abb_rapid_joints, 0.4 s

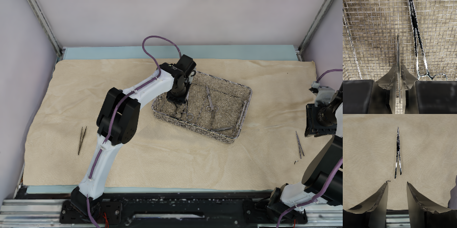R joints -32 84 64 -55 -10 -31, 244 -445 111, 33 0 -94, 1 -100 0, 26. L joints -35 137 115 -49 -4 -12, 421 10 24, 32 -15 -94, -38 -92 1, 4. Camera -174 27 934, 52 1 -86, 0 -100 -1
T_ROB_R: MoveAbsJ [-32.0,83.9,64.3,-54.9,-10.3,-31.5], vmax, fine, tool0;
T_ROB_R: g_MoveTo 26.4;
T_ROB_L: MoveAbsJ [-35.2,137.3,115.2,-48.9,-4.1,-12.0], vmax, fine, tool0;
T_ROB_L: g_MoveTo 4.3;

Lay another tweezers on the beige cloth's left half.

T_ROB_R: g_MoveTo 27.4;
T_ROB_L: MoveAbsJ [-35.0,138.0,121.3,-53.9,-4.3,-11.7], vmax, fine, tool0;
T_ROB_L: g_MoveTo 0.0;
